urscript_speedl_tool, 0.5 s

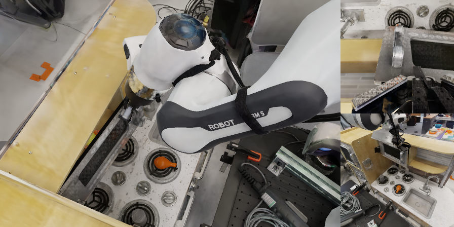R -102 642 385, -34 93 15, -40 1 -92, 0. Camera 1044, 0 87 50, 100 0 0

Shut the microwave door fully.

speedl(in_tool([-0.029, -0.003, 0.012, 0.02, -0.01, 0.05]), a=5)
rq_move(255)
